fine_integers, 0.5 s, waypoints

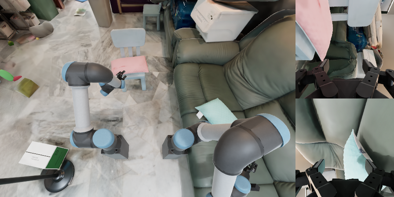R -109 -677 549, 73 -65 -21, -5 26 -96, 81. L 681 212 458, 80 -60 -2, 3 1 100, 68. Camera -181 -29 1494, 49 1 -87, 1 -100 0
-10857,-67723,54950,-6832,19484,-14580,8102,68073,21188,45839,14533,7456,6937,6839

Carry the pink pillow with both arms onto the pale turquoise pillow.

-10856,-67725,54972,-6836,19487,-14588,8125,72417,38476,36260,13081,9059,9495,6819
